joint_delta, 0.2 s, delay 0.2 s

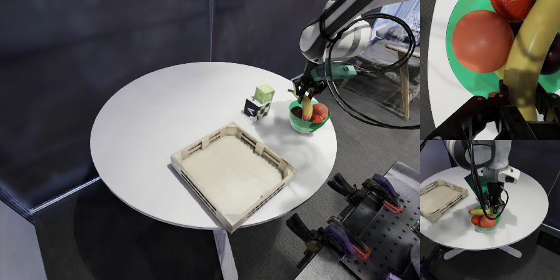R joints -15 32 -10 -113 10 145 0, 556 -263 98, 0 0 -100, 52 86 0, 33. Camera 216 478 597, 55 -44 -71, -61 -79 1

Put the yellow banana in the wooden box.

R517443489481484462519467
